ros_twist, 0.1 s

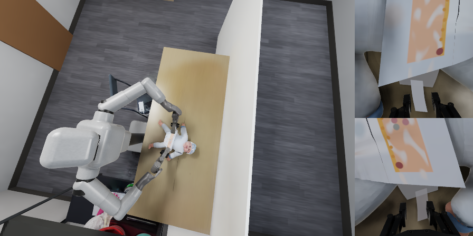R 384 -62 48, 17 39 -91, 92 -40 0, 31. L 431 197 48, 1 -43 -90, -100 -2 -1, 32. Camera 474 131 1166, -3 15 -99, 99 16 0

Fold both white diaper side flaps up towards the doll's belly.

right_twist: {linear: {x: 0.032, y: -0.006, z: -0.051}, angular: {x: 0.00, y: 0.00, z: 0.00}}
right_gripper: {position: 0.031}
left_twist: {linear: {x: 0.005, y: -0.013, z: -0.048}, angular: {x: 0.00, y: -0.03, z: 0.13}}
left_gripper: {position: 0.031}
